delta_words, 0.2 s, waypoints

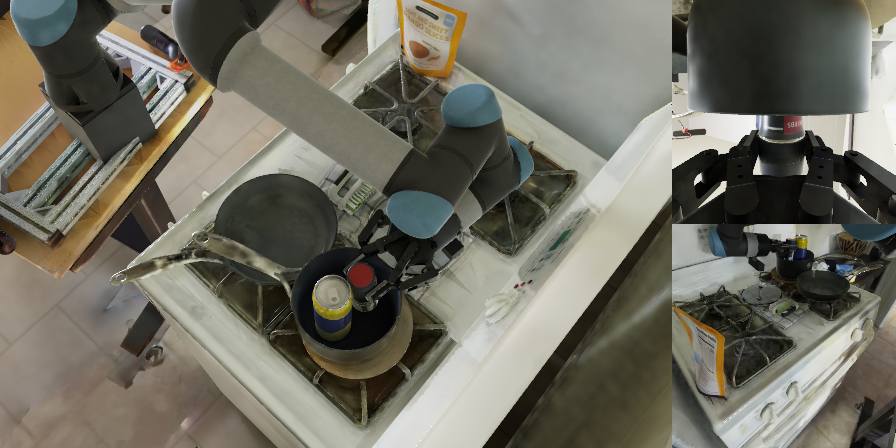R 39 843 342, -78 16 -61, 61 0 -79, 40. Camera 1009, 0 89 45, 100 0 0

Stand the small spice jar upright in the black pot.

R down 14 away 1 tipaway 0 close 40
